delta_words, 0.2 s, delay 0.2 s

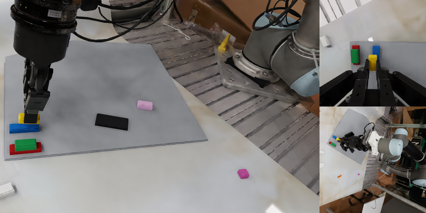R -126 381 396, -8 99 -14, -35 11 93, 15. Camera 427, 16 61 78, 97 -25 0

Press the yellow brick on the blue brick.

R left 2 down 3 away 3 tipaway 0 close 15
